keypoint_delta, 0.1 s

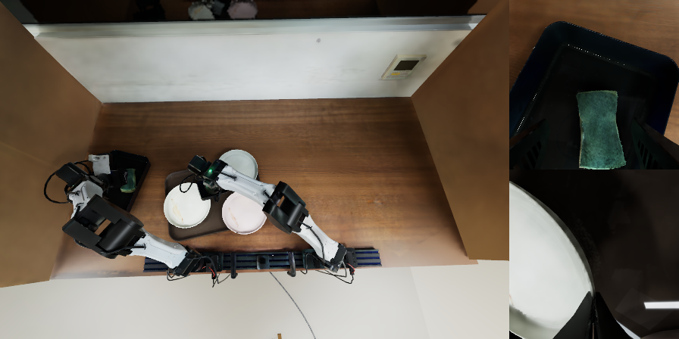R -185 867 223, -31 94 -12, 87 33 36, 3. L -554 824 302, -13 80 59, 98 3 17, 69. Camera 913, 0 93 36, 100 0 0

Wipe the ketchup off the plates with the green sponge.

R500500500504502501497499498 L503534502507501498500507490
